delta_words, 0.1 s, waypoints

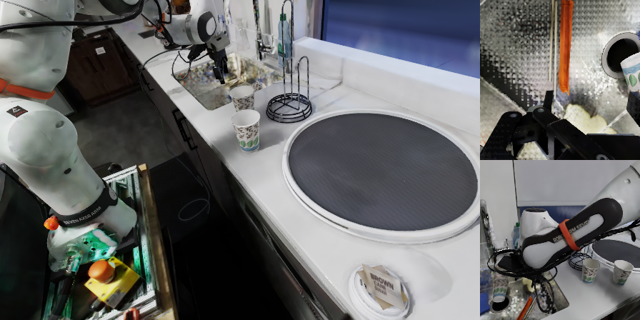R -146 445 1054, 6 98 18, 20 -19 96, 74. Camera 676, -11 67 73, 99 16 0

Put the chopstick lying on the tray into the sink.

R left 6 up 32 near 13 tipnear 1 tipleft 1 open 10
